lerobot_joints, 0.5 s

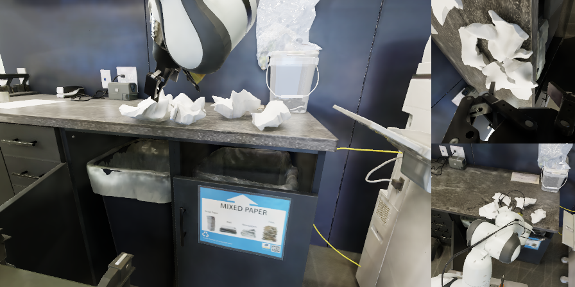R joints -13 21 -9 -127 -91 221 -3, 587 26 110, 59 44 -68, -80 23 -55, 88. Camera 35 -250 151, 93 21 -31, 23 -97 2
{"j1.pos": -12.6, "j2.pos": 20.8, "j3.pos": -9.1, "j4.pos": -126.9, "j5.pos": -90.7, "j6.pos": 220.8, "j7.pos": -3.0, "grip.pos": 100}

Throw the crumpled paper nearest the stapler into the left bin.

{"j1.pos": -11.4, "j2.pos": 24.3, "j3.pos": -7.1, "j4.pos": -126.3, "j5.pos": -84.0, "j6.pos": 218.7, "j7.pos": -8.0, "grip.pos": 100}
